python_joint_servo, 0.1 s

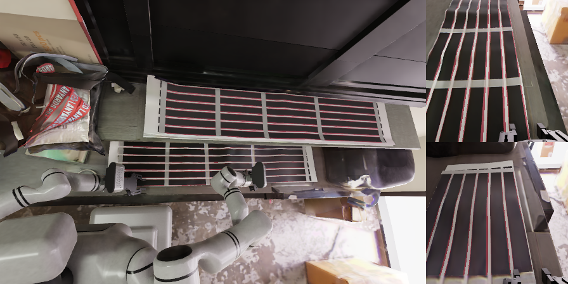R joints 8 81 -129 -68 -164 -69 304, 194 -627 30, -1 -67 -74, -100 1 0, 34. L joints -27 -117 141 79 122 44 -133, 199 -108 30, -1 -66 -75, -100 1 0, 35. Camera 146 -203 1001, 23 -22 -95, -5 -98 21
right.servo_j([0.134, 1.419, -2.249, -1.192, -2.871, -1.207, 5.307])
right.gripper.move(0.034)
left.servo_j([-0.470, -2.047, 2.456, 1.380, 2.127, 0.759, -2.327])
left.gripper.move(0.035)

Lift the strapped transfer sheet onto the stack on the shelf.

right.servo_j([0.117, 1.402, -2.293, -1.190, -2.860, -1.156, 5.339])
right.gripper.move(0.033)
left.servo_j([-0.474, -2.051, 2.496, 1.360, 2.126, 0.715, -2.344])
left.gripper.move(0.034)
